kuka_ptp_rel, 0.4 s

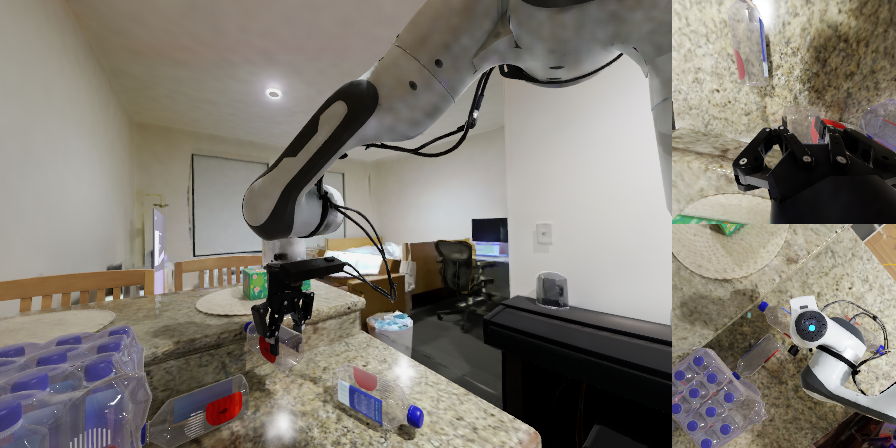R joints 0 3 7 -125 -1 129 4, 538 63 128, 0 -3 -100, -6 100 -3, 52. Camera 113 328 363, 72 -70 2, -70 -72 -2

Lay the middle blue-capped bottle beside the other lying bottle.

PTP_REL {A1 0.16, A2 0.12, A3 -0.13, A4 0.13, A5 0.13, A6 -0.14, A7 -0.05}
GRIP(35.9)
